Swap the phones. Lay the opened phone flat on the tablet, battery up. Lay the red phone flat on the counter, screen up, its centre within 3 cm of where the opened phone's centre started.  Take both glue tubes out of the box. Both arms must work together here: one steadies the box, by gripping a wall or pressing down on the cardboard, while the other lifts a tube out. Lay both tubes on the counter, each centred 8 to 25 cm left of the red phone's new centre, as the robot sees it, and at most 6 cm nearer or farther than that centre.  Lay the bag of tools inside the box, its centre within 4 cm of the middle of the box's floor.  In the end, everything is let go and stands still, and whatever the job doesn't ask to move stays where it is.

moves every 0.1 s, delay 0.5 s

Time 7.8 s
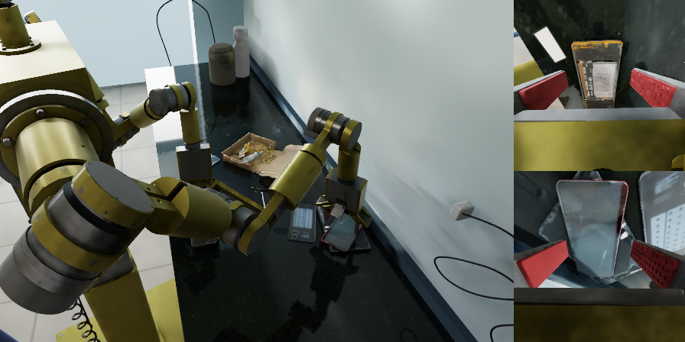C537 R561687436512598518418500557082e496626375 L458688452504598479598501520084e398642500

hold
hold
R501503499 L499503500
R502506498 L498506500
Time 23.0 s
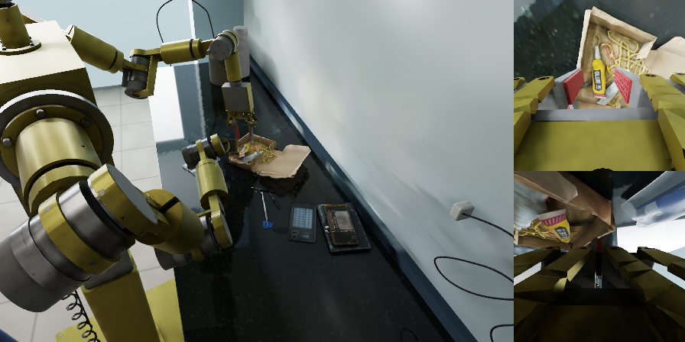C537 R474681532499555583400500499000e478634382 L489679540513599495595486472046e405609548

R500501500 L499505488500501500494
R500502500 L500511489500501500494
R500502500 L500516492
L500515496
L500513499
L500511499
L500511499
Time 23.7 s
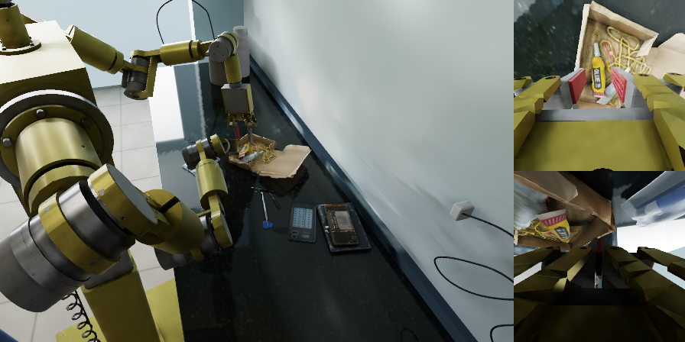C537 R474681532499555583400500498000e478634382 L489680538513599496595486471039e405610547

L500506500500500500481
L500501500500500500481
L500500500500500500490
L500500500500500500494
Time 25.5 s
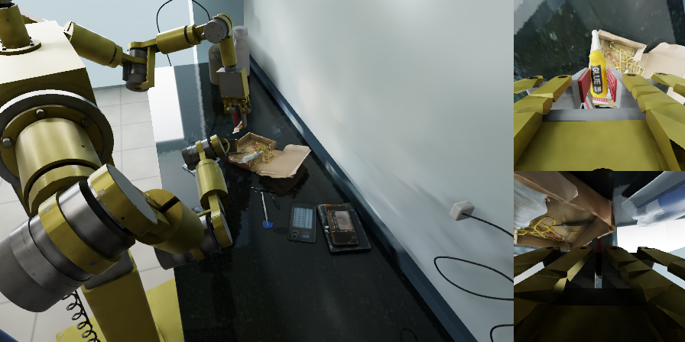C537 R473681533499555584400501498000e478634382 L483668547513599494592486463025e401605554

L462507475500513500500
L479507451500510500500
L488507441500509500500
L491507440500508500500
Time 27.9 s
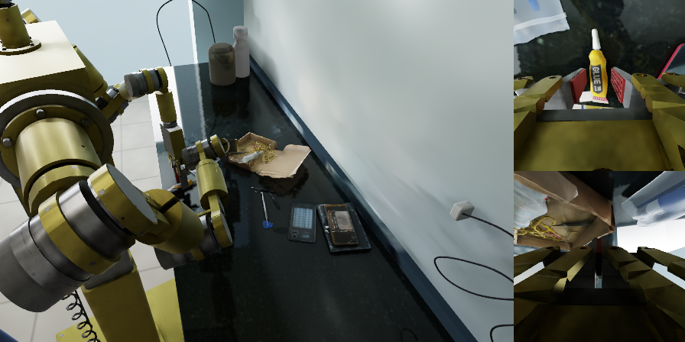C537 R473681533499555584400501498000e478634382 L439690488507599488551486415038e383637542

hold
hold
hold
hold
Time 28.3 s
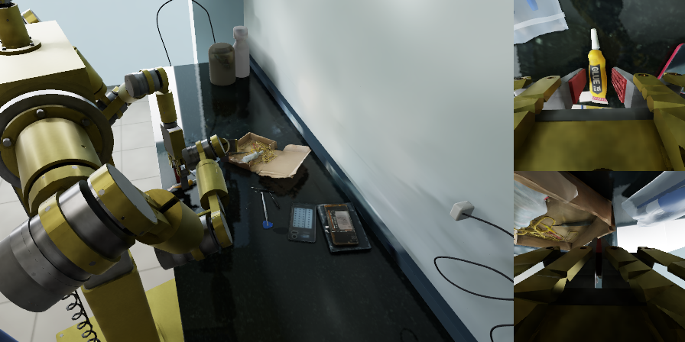C537 R473681533499555584400501498000e478634382 L439690487507599488551486415039e383639540

L500490500
L500479500
L506469512e516492496
L510462525e517483506
L516476540
L521492556e490490521
L520498560e490491518
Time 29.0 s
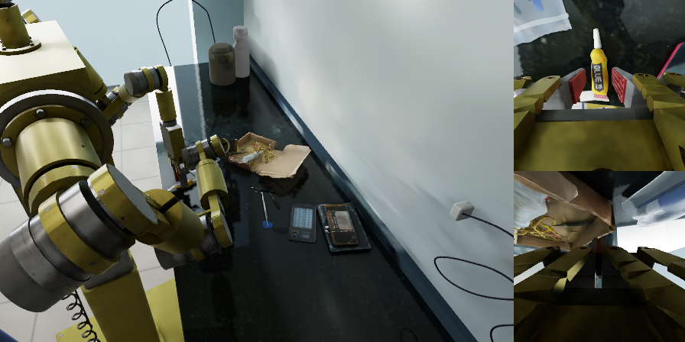C537 R473681533499555584400501498000e478634382 L438687488506599488551486415039e384638541

L520499558
L520498560
L520498559
L520498559
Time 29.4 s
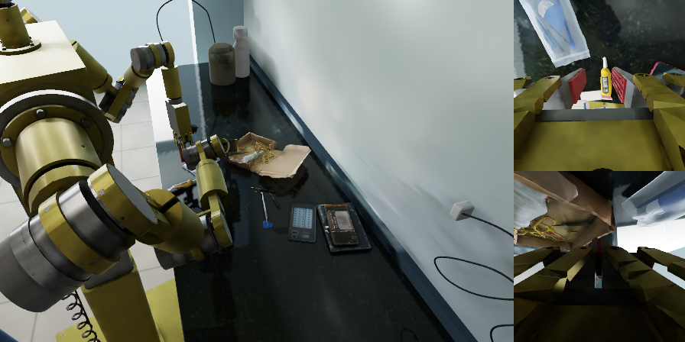C537 R473681533499555584400501498000e478634382 L444675501507599487550485415039e387631546

L520497560
L530498551501497501500
L540499542502496502500
L546501506503496502500
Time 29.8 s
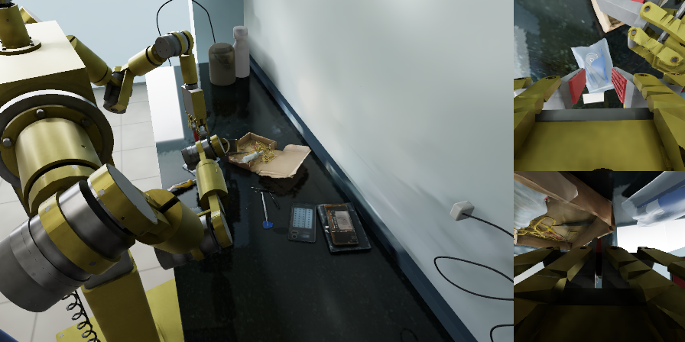C537 R473681533499555584400501498000e478634382 L453676526507599487550485415039e384625555

L549502474504495502500e550484464
L548502460504496503505e550484456
L545504456504496503505
L539502461504497502506
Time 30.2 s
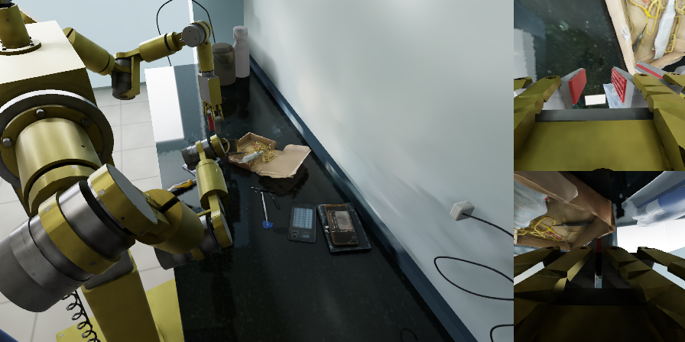C537 R473681533499555584400501498000e478634382 L464676550506599488553487416039e389615558

L532502467503497502500
L522501477502497502500
L514499484
L507499493
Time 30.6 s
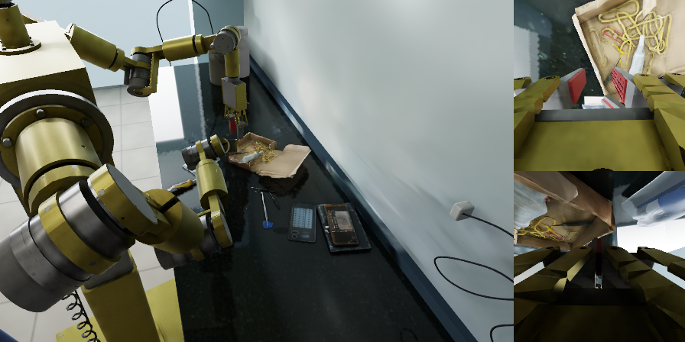C537 R473681533499555584400501498000e478634382 L484677541502600494559494420041e408605545

L502499498
hold
hold
hold
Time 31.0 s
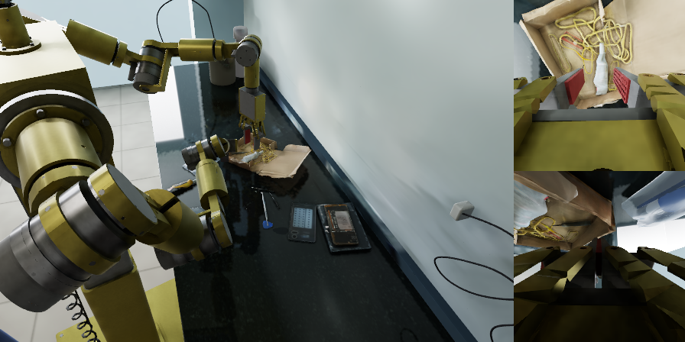C537 R473681533499555584400501498000e478634382 L497679528500600498563499423044e421595529

L496509498501500500494
L492517496501500500494
L494520497500500500495
L498519499
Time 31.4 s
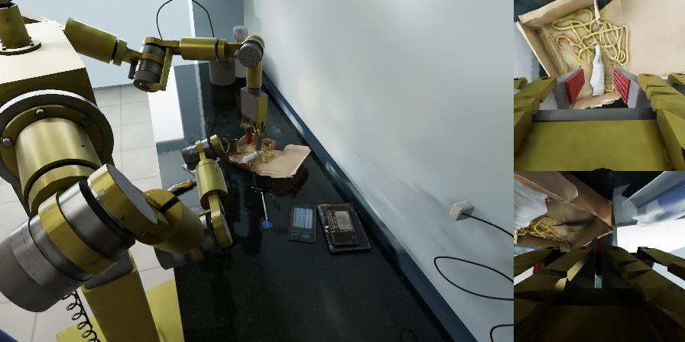C537 R473681533499555584400501498000e478634382 L498678527499600498564499423044e423593527

L499517499
L499515500
L499507500500500501482e501496501
L500501500500500501482e501494502
L501499502500500500490
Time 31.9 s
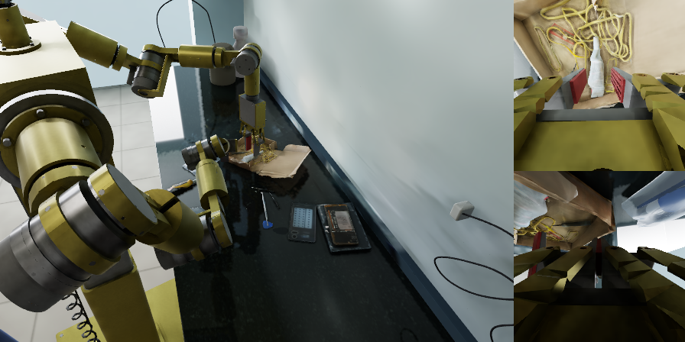C537 R473681533499555584400501498000e478634382 L496684525500600499563499422037e421599528

L500500500500500500493
L500500500500500500493
L500500500500500500493
L503491505
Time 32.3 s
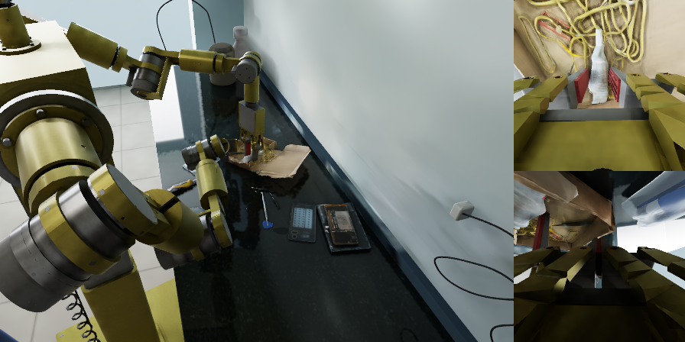C537 R473681533499555584400501498000e478634382 L496690526499600499564500423029e421599527

L507482510
L511468521500500499504
L513457530
L490470537500501500490e489493529
L464487540500502501490e464544567
L450502546500503500504e453551569
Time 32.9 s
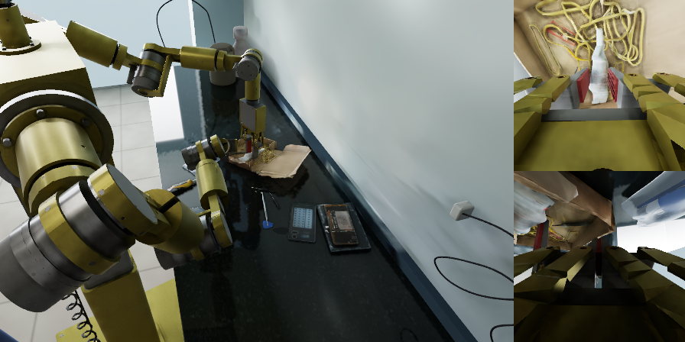C537 R473681533499555584400501498000e478634382 L496687528499600500564500423026e422595527

L449504542501503500500
R497491495 L453504518501503500500
R494482490 L454504495500503500500
R501477473496504502500e492515487 L468505477
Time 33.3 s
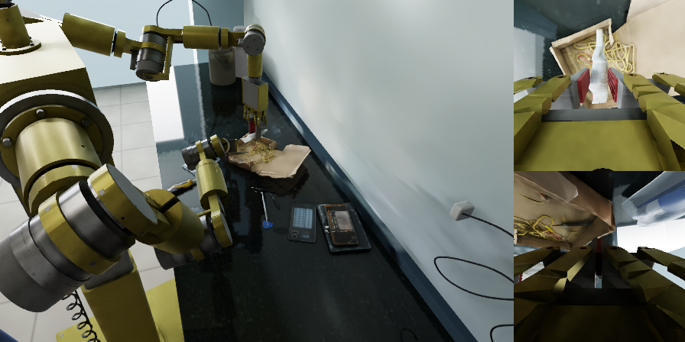C537 R473681533499555584400501498000e478634382 L496673540500600499561499421026e422587531

R509476457491508503500e490517485 L481504466500501500500
R516482449488511505500 L487502460
R522488445486512505500 L489503460500502500500
R525489444486513505500 L490502461
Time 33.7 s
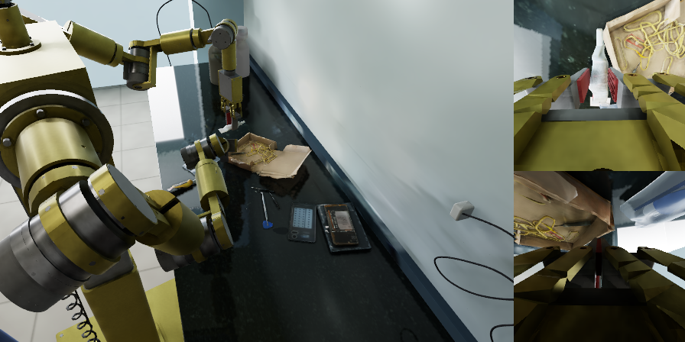C537 R473679531499556583400501499000e479635381 L475674552500600500558500418026e404604552

R525489444485513505500e501497503 L489502461
R525490443485513505500e504493506 L490502460499502500500e504518480
R524488445486514505500 L490502460e505519477
R526489445485513504500 L490502459
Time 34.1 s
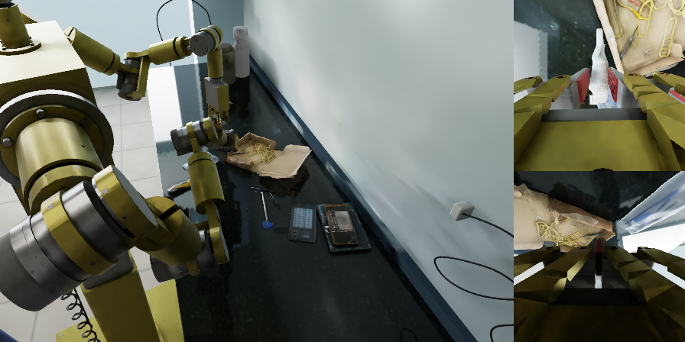C537 R478672511507569572401497513000e477639377 L466675538500600500557500418026e398614552

R525489445485513504500 L489502460500502500500
R522490452487511504500e521484503 L489502460
R518491460489509504500e525484499 L490502460e506516470
R516494471493507502500 L490502460e505517467
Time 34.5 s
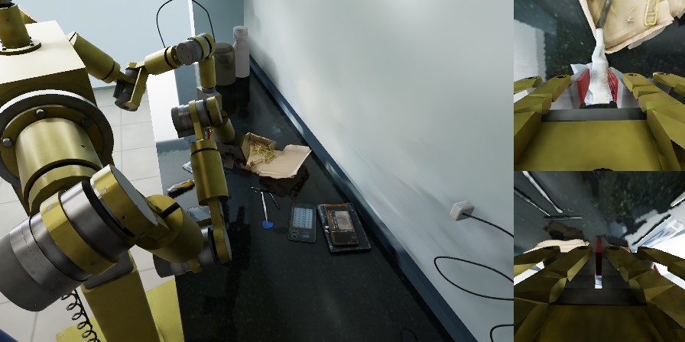C537 R489670484513585551406494535000e479637377 L461675521500600500555500417026e399620545

R510496482496504501500 L489502458499502500500
R504498491e515492496 L489501460
Re518492494 L489501460
R502499500 L490510460e500513469
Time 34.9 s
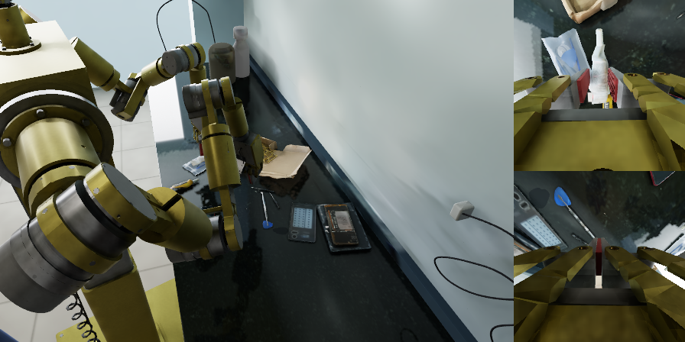C537 R499666461514595528415498552000e485632380 L457676504500600500554500416026e401626536

L490519461500502500500e495516469
L493526477
Re512493496 L497531494
Re515492495 L498523500
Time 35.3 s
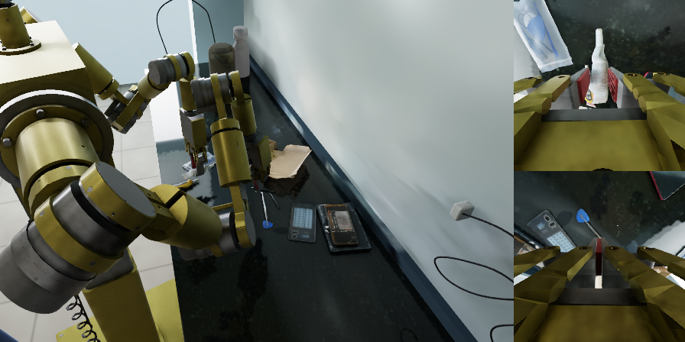C537 R502665454514597521418499557000e491629379 L452677487500600500553500415026e403632524

R502500499 L498514501e490510491
L499507501500500500515e492509488
L499502498499499501515
L500500499500500500511
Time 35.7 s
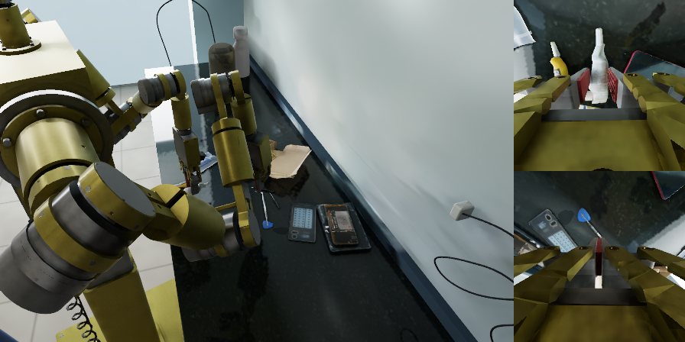C537 R502665454514597521418499557000e493628378 L449685473501600499552499414026e401637515

Re508495497
Re507495498
hold
hold
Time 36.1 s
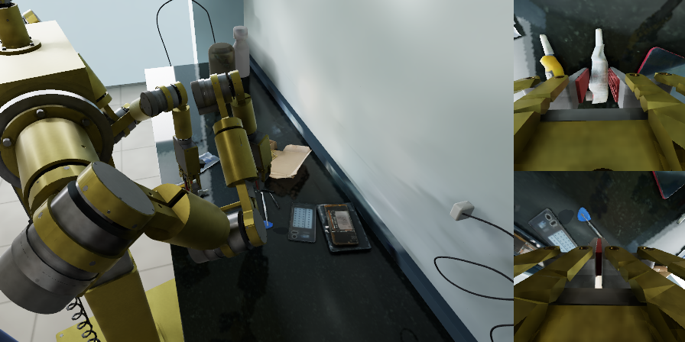C537 R503664454515597521418500557000e496626377 L448691474499600499552500415033e397641513

hold
L500491500
L500483500
L503473510500498500500
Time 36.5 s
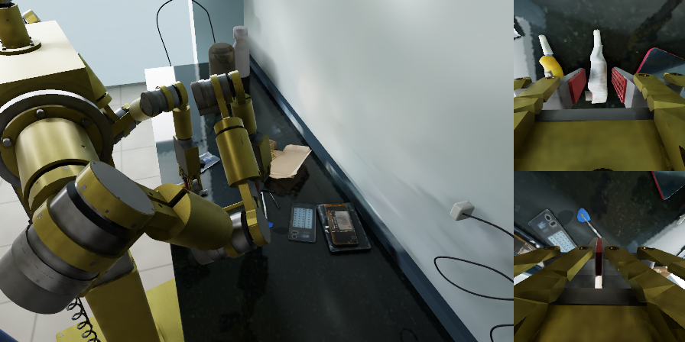C537 R502665454514597521418500557000e497626377 L449691474500600499552500415039e397641513

L504466520500497500500
L508480536500495500540
L509496551500492500540
L508500556500491500533
L508500556500492500514
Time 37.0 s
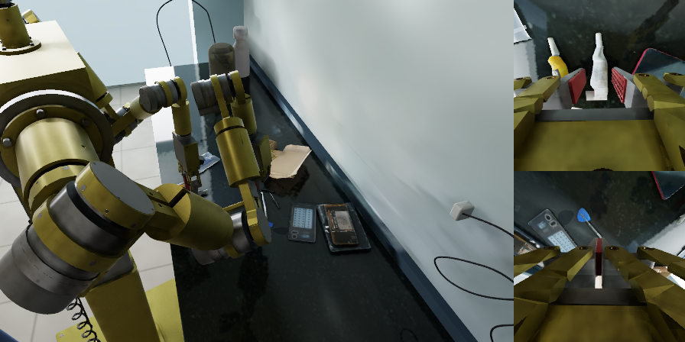C537 R503665454514597521418500557000e498625376 L448686475499600500552501415039e399639513

L508501555500492500500
L508501554500492500500
L507500546500493500500
L506500539500494500500
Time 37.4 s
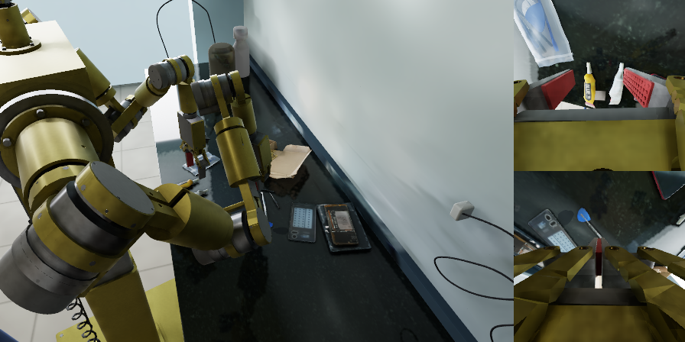C537 R503665454514597521418500557000e498625376 L451679492499600500560500420075e400636520

L504500527500496500500
L502500518
L501500508
hold
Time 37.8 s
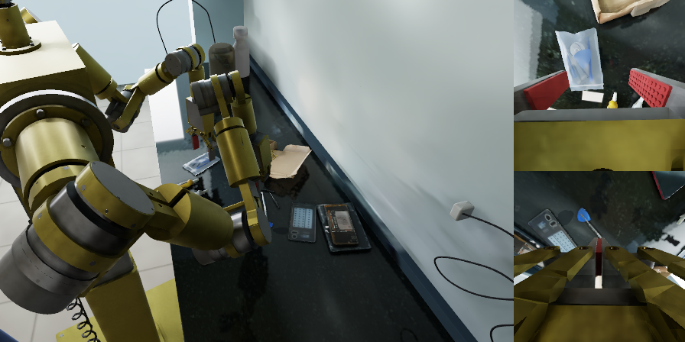C537 R503665454514597521418500557000e498625376 L455679515499600499568500427082e396633532

hold
hold
L496508497
L492517494
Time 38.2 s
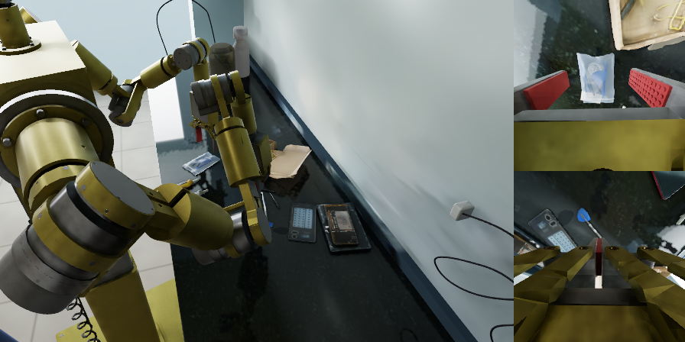C537 R502665454514597521418500557000e498625376 L457679525499600499572500430082e395631538

L491526494500499500500
L493531496
L496525498
L498518499
L499509500
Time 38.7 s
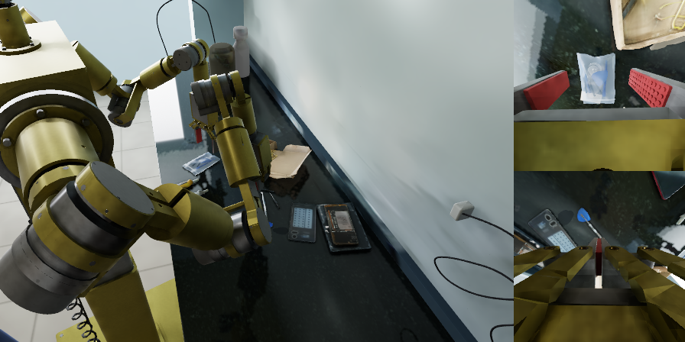C537 R502665454514597521418500557000e498625376 L456681525499600499572500430082e394632538

L499502500
hold
hold
L499501500
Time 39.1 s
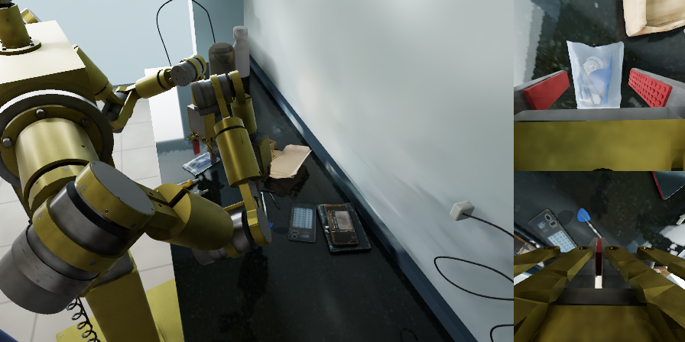C537 R502665454514597521418500557000e498625376 L454692523500600499573499431082e388637537

L499502501
L499502501
L499502500
L500502500
L500502500
L500502500
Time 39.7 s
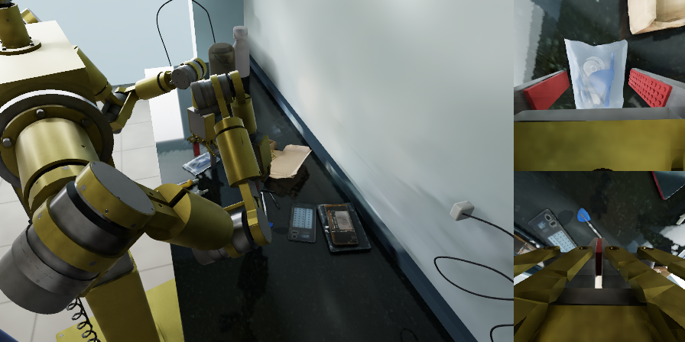C537 R502665454514597521418500557000e498625376 L454694523500600499573499431082e387638537

L500503500
L499503500
L499502500
L500502500
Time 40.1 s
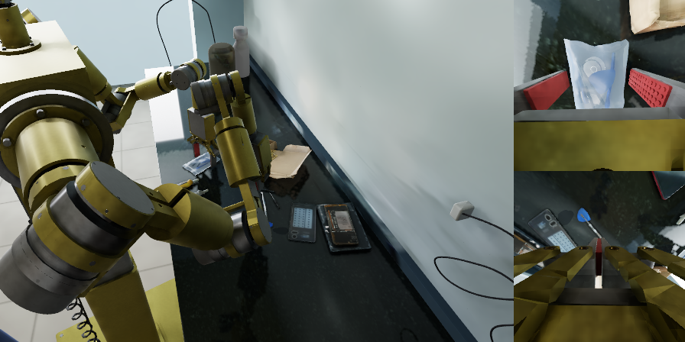C537 R502665454514597521418500557000e498625376 L454694523500600499573499431082e387638537

L500502500
L500502500
L500500500
L500500500
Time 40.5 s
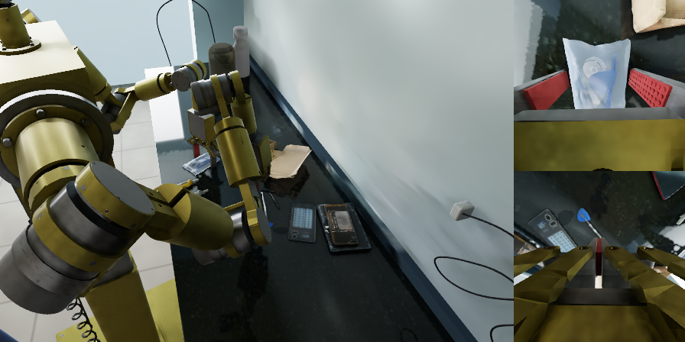C537 R502665454514597521418500557000e498625376 L453696523500600499573499431082e387638537

L500500499
L500499499
hold
L500499500500500499494
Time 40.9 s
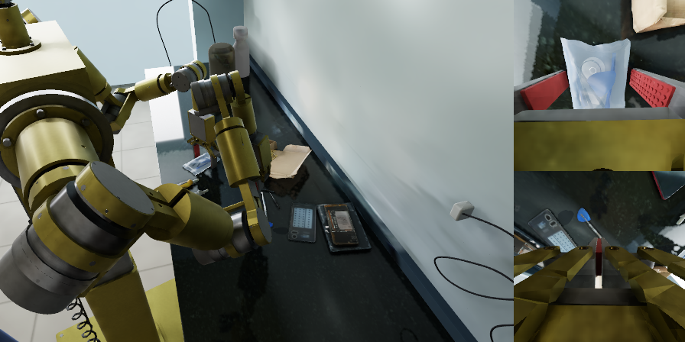C537 R502665454514597521418500557000e498625376 L454696523500600499573499432084e386638537

L500498500500500499494
L500498500500500500492
L500498500
L500499500500501500493
L500499500500501499495
L500499500500500499492
L500500499499500500493
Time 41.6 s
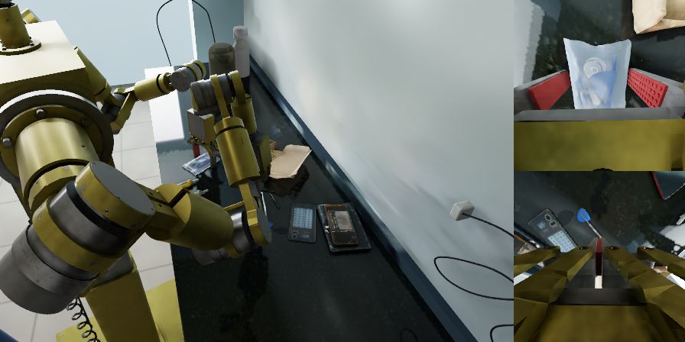C537 R503665454514597521418500557000e498625376 L453695523500600499573499432079e386639537

L501500499499500500493
L500500500500500500504
hold
hold
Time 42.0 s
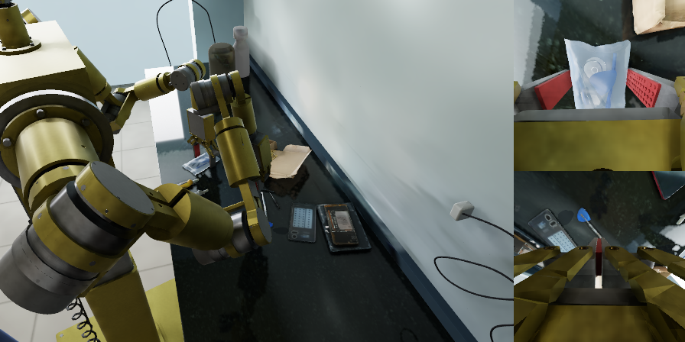C537 R503665454514597521418500557000e498625376 L453695524500600499573499432075e386638537

L500491500
L500482500501501500500
L504466501
L507453502
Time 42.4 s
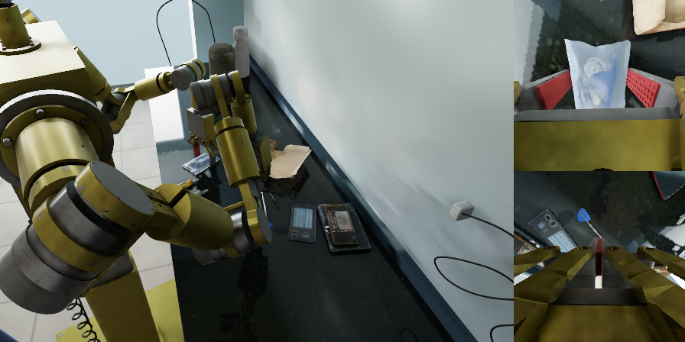C537 R503665454514597521418500557000e498625376 L453695524500600499573499432074e387638537

L528467508500497499500
L546486513500495499500
L549494516500495500500
L550497516500494500500
L549497516500494500500
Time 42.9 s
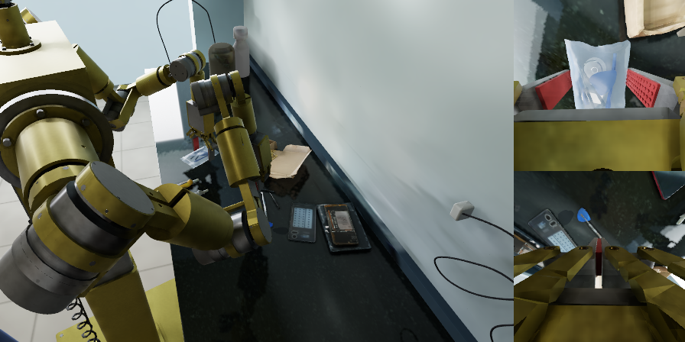C537 R503665454514597521418500557000e498625376 L453685524499600500572501431074e391634537

L549497516500495500500
L545505515501495500500
L543510513501496499500
L523518508
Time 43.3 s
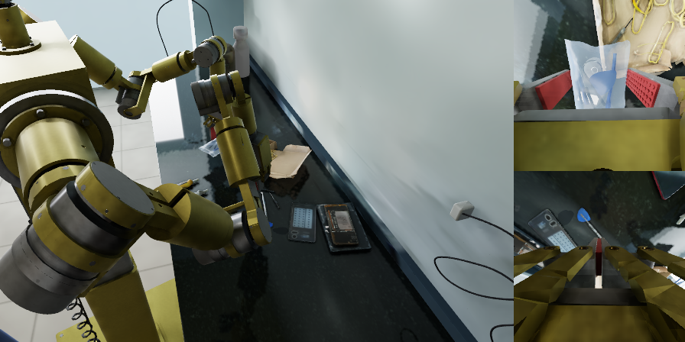C537 R502665454514597521418500557000e498625376 L472679530499600499577500436074e404621536

L505523501e507488492
L500521500e503495496
L499513502
L500506500500500500514
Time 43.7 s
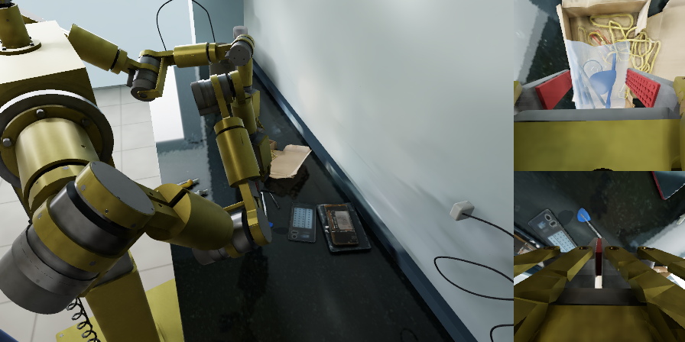C537 R502665454514597521418500557000e498625376 L493681536500600500582500442074e417603532

L500501500500500500510e502495499
L500499499500500500508
L500500501
Le502497497
